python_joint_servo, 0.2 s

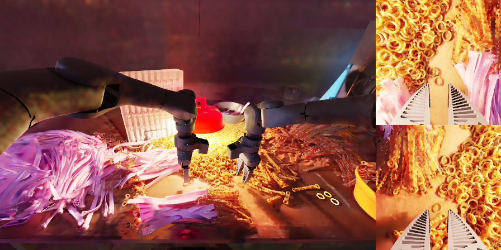R joints 20 -50 -111 -98 10 -32 65, 375 -231 50, 0 0 -100, 97 24 0, 42. L joints -25 12 115 -78 -52 58 -44, 378 34 56, 0 1 -100, -100 -7 0, 43. Base. Camera -121 25 626, 86 0 -50, 0 -100 0
right.servo_j([0.346, -0.876, -1.932, -1.703, 0.182, -0.555, 1.141])
right.gripper.move(0.042)
left.servo_j([-0.443, 0.217, 2.015, -1.369, -0.906, 1.015, -0.764])
left.gripper.move(0.043)
base.move(0.000, 0.000, 0.000)

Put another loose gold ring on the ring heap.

right.servo_j([0.373, -0.855, -2.003, -1.688, 0.231, -0.542, 1.090])
right.gripper.move(0.044)
left.servo_j([-0.422, 0.211, 2.018, -1.353, -0.905, 1.013, -0.755])
left.gripper.move(0.044)
